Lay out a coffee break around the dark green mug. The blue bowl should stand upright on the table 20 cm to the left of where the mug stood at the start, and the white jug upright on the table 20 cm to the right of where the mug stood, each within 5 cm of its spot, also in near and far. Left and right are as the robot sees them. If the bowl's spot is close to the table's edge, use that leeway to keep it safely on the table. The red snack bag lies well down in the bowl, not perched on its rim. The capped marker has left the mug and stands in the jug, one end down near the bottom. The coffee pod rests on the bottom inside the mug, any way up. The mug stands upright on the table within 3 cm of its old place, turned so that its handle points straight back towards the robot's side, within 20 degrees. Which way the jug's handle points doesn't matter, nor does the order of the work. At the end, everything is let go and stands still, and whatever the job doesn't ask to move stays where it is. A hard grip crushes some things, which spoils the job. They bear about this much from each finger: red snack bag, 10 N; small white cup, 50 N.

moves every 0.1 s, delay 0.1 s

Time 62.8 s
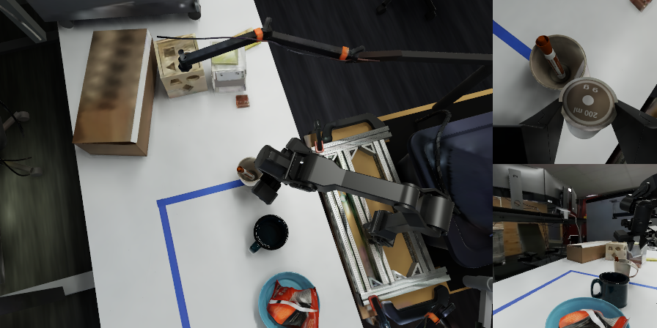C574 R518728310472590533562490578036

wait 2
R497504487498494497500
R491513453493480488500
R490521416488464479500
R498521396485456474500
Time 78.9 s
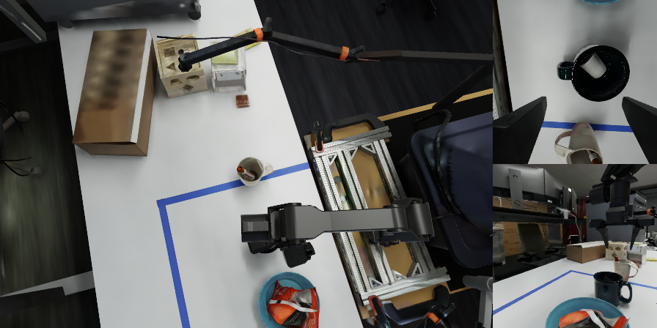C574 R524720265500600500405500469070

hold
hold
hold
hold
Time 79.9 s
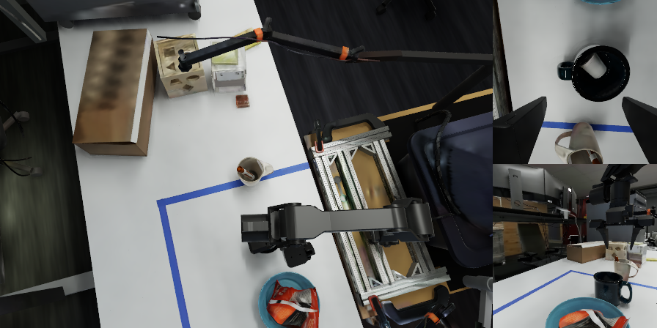C574 R524720265500600500405500469070

done
